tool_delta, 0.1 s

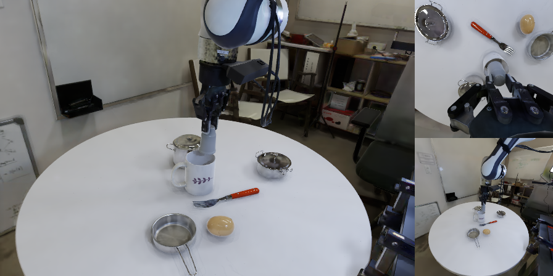R 21 299 638, -3 100 0, -57 -2 -82, 31. Camera 489, 2 46 89, 100 -5 0

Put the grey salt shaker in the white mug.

R491506501502503501469
